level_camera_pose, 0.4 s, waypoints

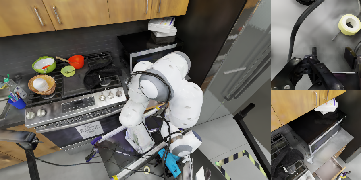R 147 923 170, -49 82 -30, -53 -1 85, 55. Camera 1039, 0 74 68, 100 0 0
R537731293451582470447499585055

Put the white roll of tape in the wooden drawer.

R525725293448584482456492590055
